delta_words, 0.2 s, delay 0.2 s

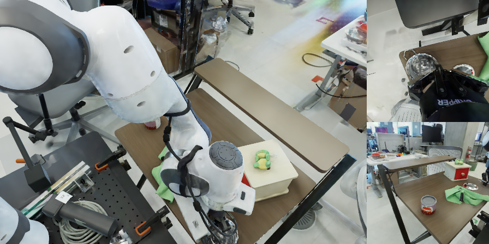R 87 780 300, 1 100 0, -43 0 90, 7. Camera 806, 0 75 66, 100 0 0

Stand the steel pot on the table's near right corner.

R right 0 tipaway 0 open 43
